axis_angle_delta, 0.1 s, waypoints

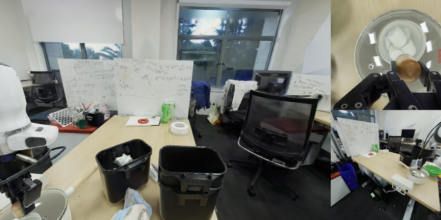R 431 -27 130, -4 3 -100, 2 100 3, 37. Camera 301 -423 474, 91 26 -31, 29 -96 4

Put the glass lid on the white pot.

position: 0.1 0.0 -0.4; rotation: 0.22 -0.60 0.77 0.3; gripper: 0.0
